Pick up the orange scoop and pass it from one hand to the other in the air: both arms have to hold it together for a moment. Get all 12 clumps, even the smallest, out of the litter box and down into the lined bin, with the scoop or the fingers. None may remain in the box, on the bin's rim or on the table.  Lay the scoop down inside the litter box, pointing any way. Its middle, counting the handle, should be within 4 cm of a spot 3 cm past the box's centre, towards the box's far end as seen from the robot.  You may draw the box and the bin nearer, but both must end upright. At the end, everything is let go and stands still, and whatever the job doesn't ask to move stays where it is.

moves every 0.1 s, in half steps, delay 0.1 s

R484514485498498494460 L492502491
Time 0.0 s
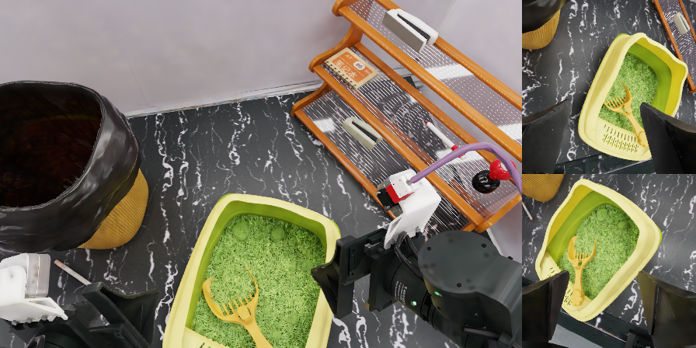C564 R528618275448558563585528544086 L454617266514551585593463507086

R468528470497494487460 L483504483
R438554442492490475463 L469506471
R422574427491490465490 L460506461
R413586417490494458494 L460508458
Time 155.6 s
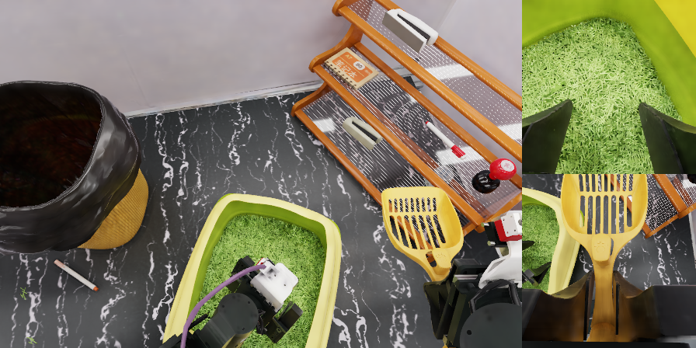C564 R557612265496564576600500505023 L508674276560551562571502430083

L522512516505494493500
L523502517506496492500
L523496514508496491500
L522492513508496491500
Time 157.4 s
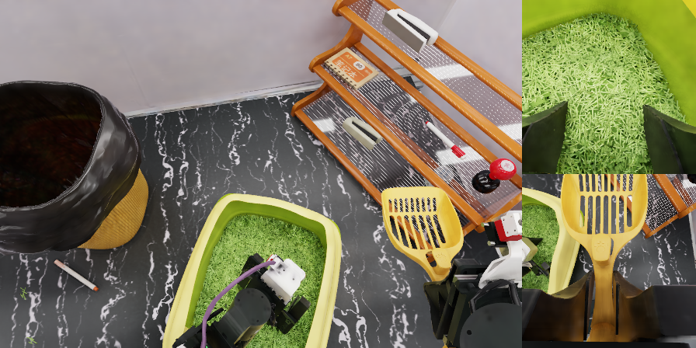C564 R557612265496564576600500505023 L512681279560549564573501431083

hold
hold
hold
L498500501500500500460
L498500501500500500460
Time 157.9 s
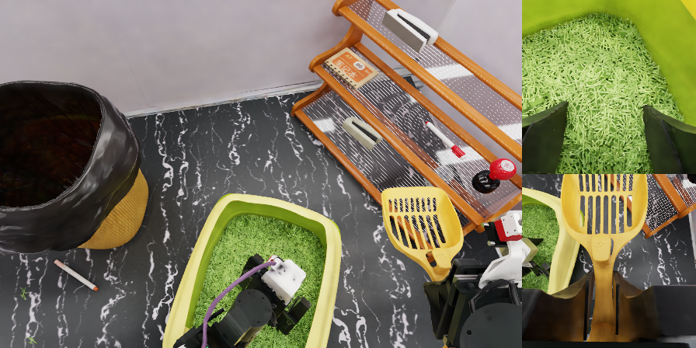C564 R557612265496564576600500505023 L512681279559549564573501431078

L498500501500500500460
L497500500500500500460
L498500501500500500460
L497500500500500500476
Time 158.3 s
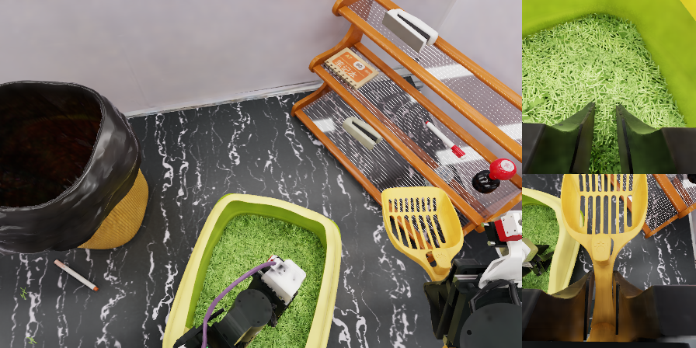C564 R557612265496564576600500505023 L512681279559549564573501431012

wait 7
L495486494
L491472489
L483454483498498501540
L477436477498494501540
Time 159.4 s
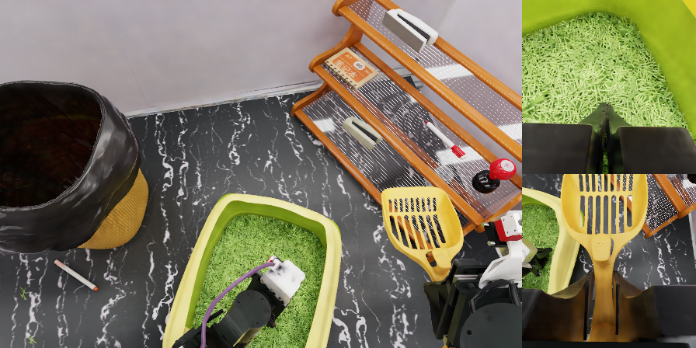C564 R557612265496564576600500505023 L511680279559549564573501431003

L473436478496484501540
L469452477491476502540
L465480472485468508540
L462496472481462512529
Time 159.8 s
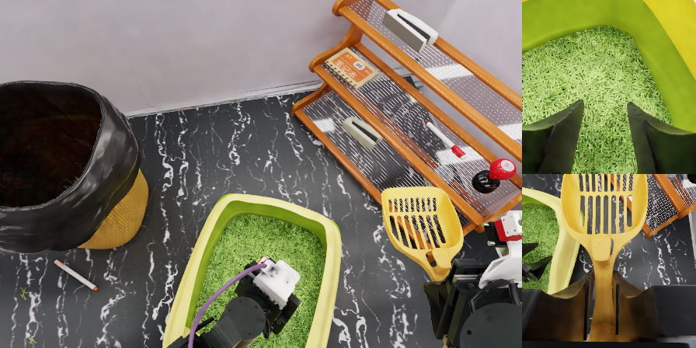C564 R557612265496564576600500505023 L509670276555548568578500437077

L463500476482462510507
L468492485485464508500
L473482494491464505500
L480476499494464502500
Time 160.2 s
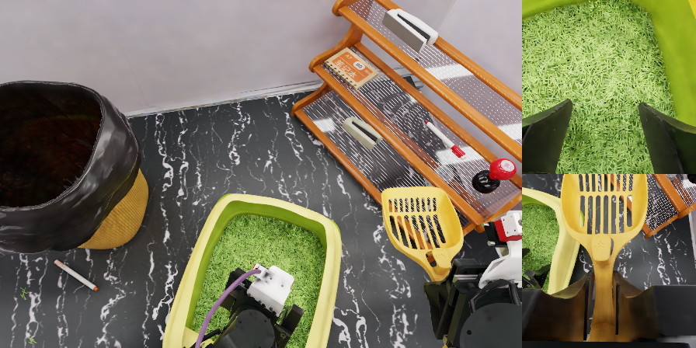C564 R557612265496564576600500505023 L503673272541558570586500450083

L482476497494462502500
L478478496491460502500
L477484499493462504500
L476490500493462504500
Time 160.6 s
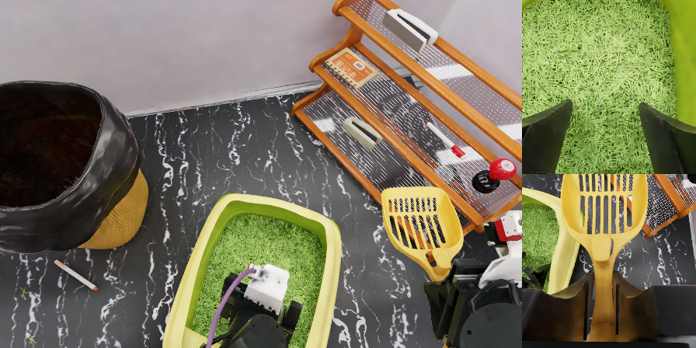C564 R557612265496564576600500505023 L501673271529561573593499464083

L480504504495470504500
L484516509495476504500
L491528514497484505500
L495534515498490507500
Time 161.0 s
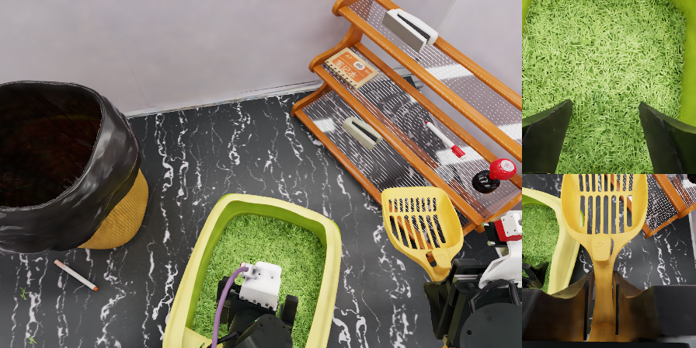C564 R557612265496564576600500505023 L499675271521563574596498474083

L499524520501492504500
L503512521504494499500
L504504523506494498500
L503506524506494498500
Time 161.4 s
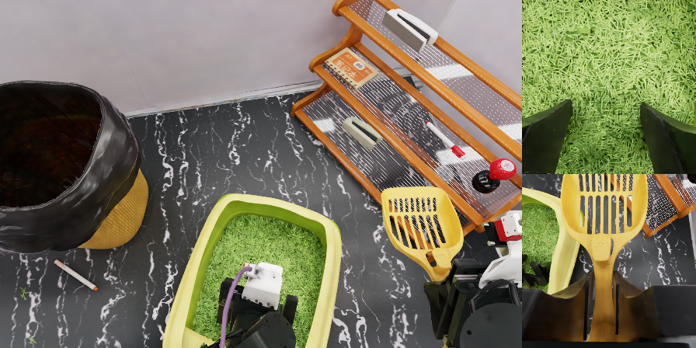C564 R557612265496564576600500505023 L500679272520565573597499474083

L500512521504494502500
L497514521504494502500
L496510517503496503500
L496500517504496502500
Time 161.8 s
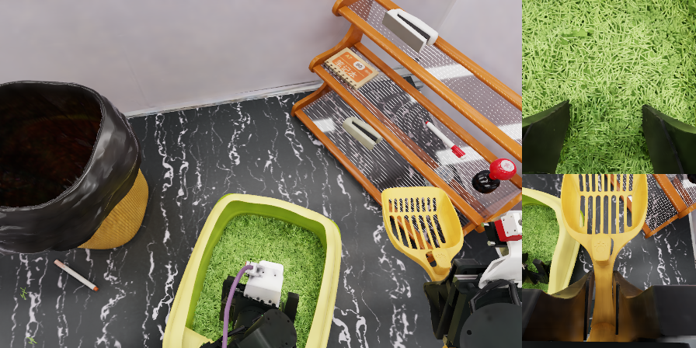C564 R557612265496564576600500505023 L500681273520564574597499475083

L493500514
L494502511
L492502509
L492502509
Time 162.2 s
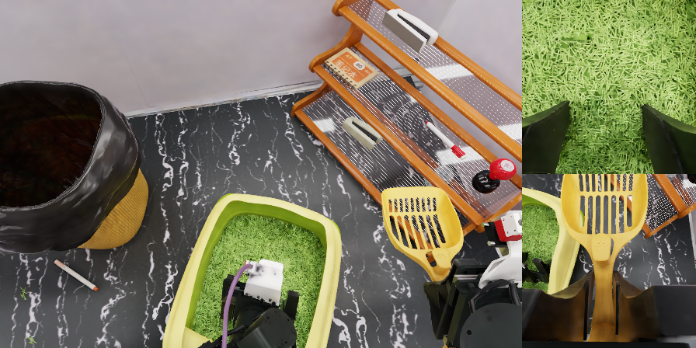C564 R557612265496564576600500505023 L500681273520564574597498475083

L492502509
L492502507
L495502504
hold
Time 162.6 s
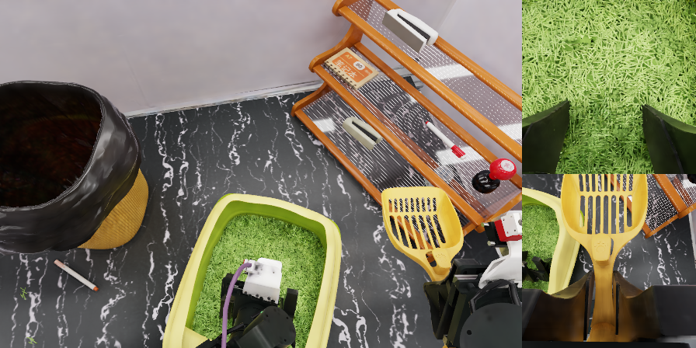C564 R557612265496564576600500505023 L500681274519563575597499476083

hold
hold
hold
hold
L500500497497500500460
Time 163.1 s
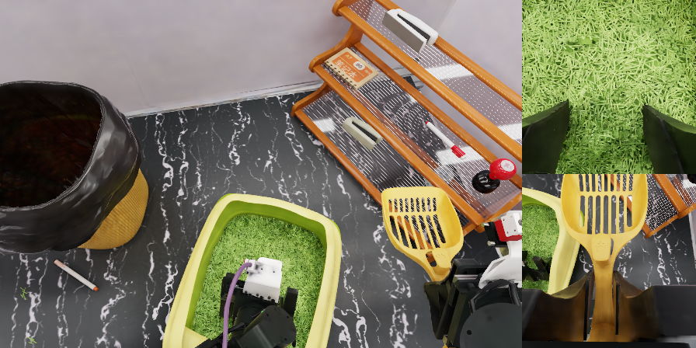C564 R557612265496564576600500505023 L500681275518563576597500477083

L500500497497500500460
L500500497499500498460
L503500497499500498460
L503498497499500498460
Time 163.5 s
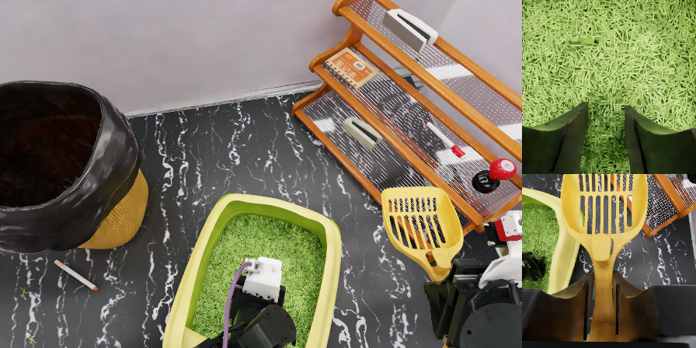C564 R557612265496564576600500505023 L499682275517563575597501477033

L503500497499500498476
L503500497
L503500497
L503500497
L503500497
L503500497
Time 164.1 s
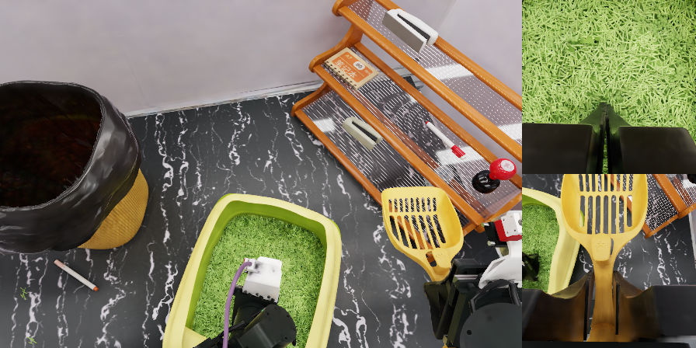C564 R557612265496564576600500505023 L499682275517563575597501477000

hold
hold
L501482492
L498464486
L498446483502502499540
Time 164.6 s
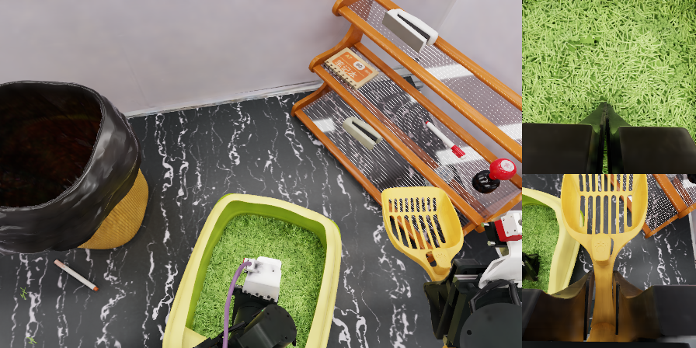C564 R557612265496564576600500505023 L499682274517564575597501478000

L502428485506502498540
L518424503516502494540
L527434519522500491540
L526454533524498494540
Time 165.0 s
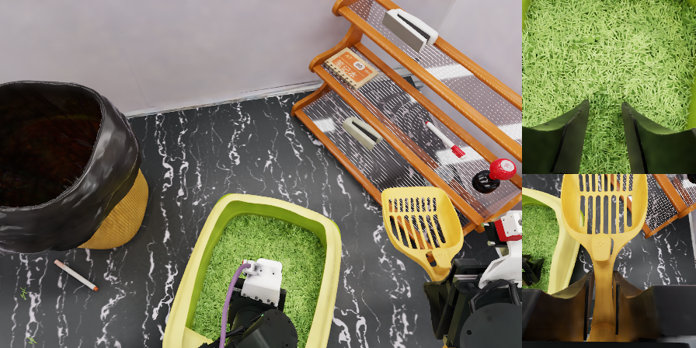C564 R557612265496564576600500505023 L500675273519563575597500476055

L526466541527498495528
L532478554530498495507
L536492562532498493500
L529506557527498495500
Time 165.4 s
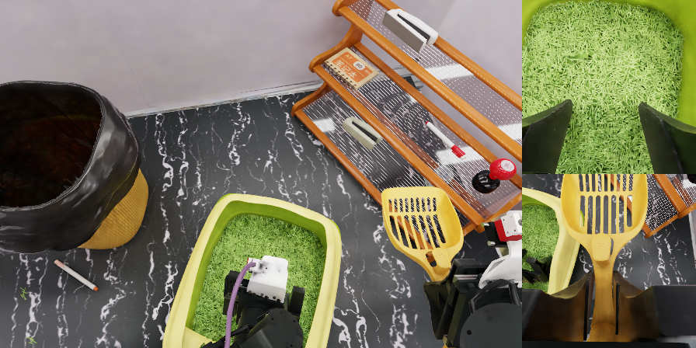C564 R557612265496564576600500505023 L503674276520558579597500476083

L522510552523498496500
L518502545519498494500
L511498543517496495500
L507494539516496494500
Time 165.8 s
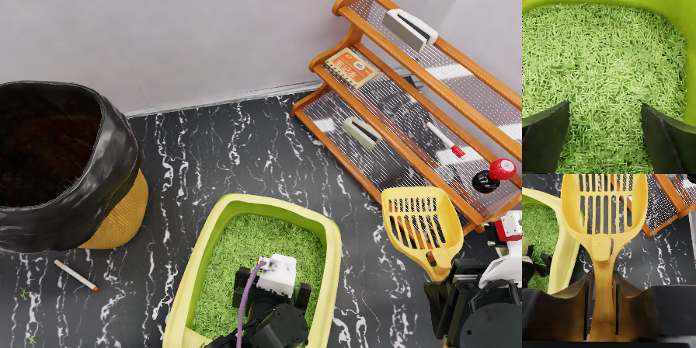C564 R557612265496564576600500505023 L506680280521555581597501475083

L508494536514496495500
L506494534514498495500
L504500531511498498500
L500500524510498499500
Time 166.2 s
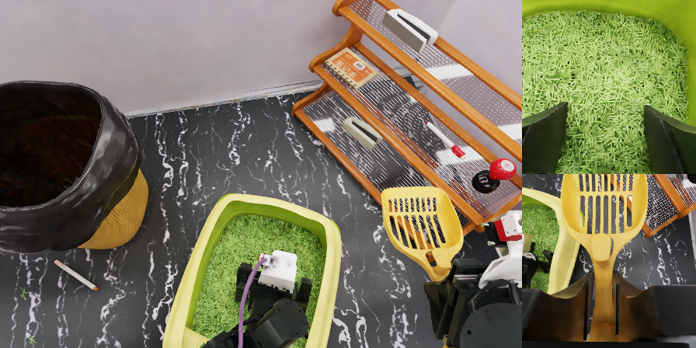C564 R557612265496564576600500505023 L507681283521551583597499476083

L497502518506498500500
L495502512
L494502511
L495502510
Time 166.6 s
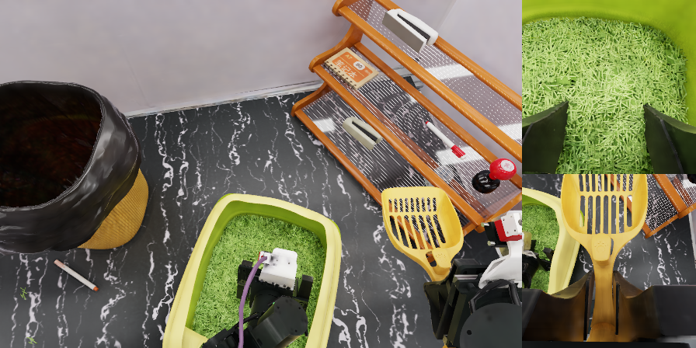C564 R557612265496564576600500505023 L508681284521550584597499476083

L495502510
L495502510
L495502507
L495502504
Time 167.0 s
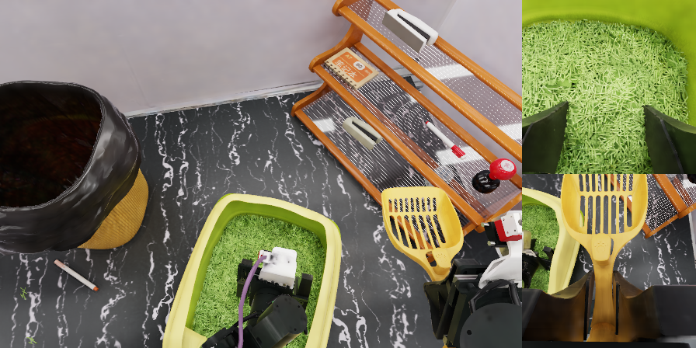C564 R557612265496564576600500505023 L507681286521549585597499476083

hold
hold
hold
L499502498501500502460
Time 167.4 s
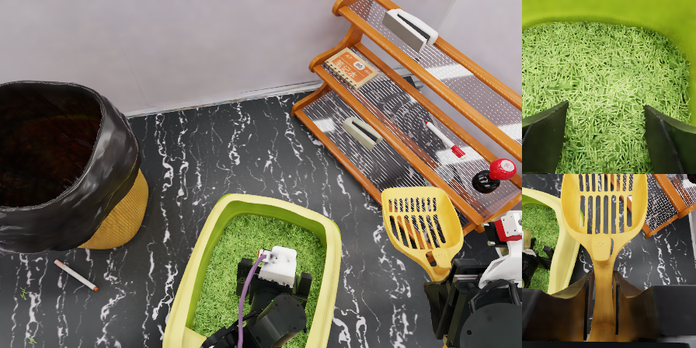C564 R557612265496564576600500505023 L507681286521549585597500476083

L499502498501500502460
L500502497500500500460
L502500496499500498460
L502500496499500498460
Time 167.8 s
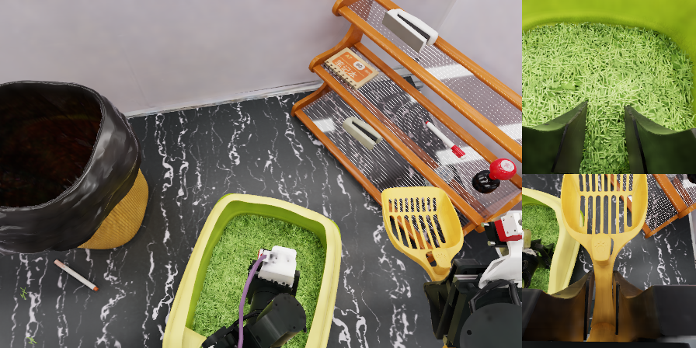C564 R557612265496564576600500505023 L507681286520548585597501477025

L502500496499500498476
L502500496
L502500496
L502500496
